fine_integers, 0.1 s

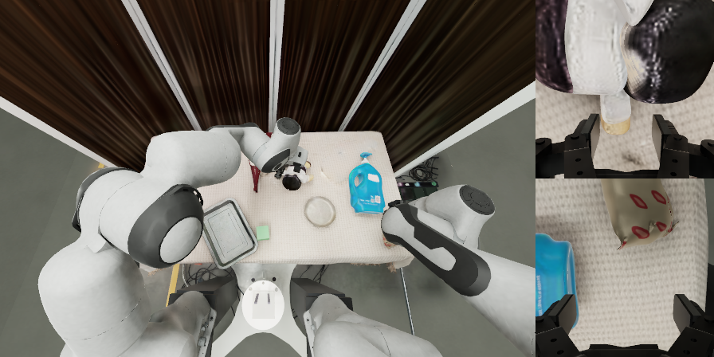R 308 -458 138, 0 -1 -100, -100 4 0, 76. L 553 -75 52, 1 1 -100, -96 29 0, 43. Camera 182 -19 861, 38 0 -92, 2 -100 1
30847,-45848,13824,21684,-22672,72,7582,55318,-7536,5180,-18674,25167,25,4273

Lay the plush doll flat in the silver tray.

30852,-45855,13832,21663,-22680,64,7578,56119,-8205,3460,-18742,25186,-68,4314
